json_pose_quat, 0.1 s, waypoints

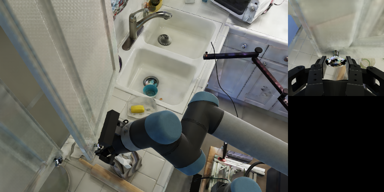R 532 86 519, 64 7 -77, 11 -99 0, 32. Camera 327 313 1263, 15 -50 -85, -96 -29 0
{"arm": {"position": [0.532, 0.086, 0.519], "rotation": [0.017, -0.938, -0.052, -0.341], "gripper": 0.032}}

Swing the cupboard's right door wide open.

{"arm": {"position": [0.503, 0.077, 0.519], "rotation": [0.033, -0.935, -0.094, -0.340], "gripper": 0.000}}
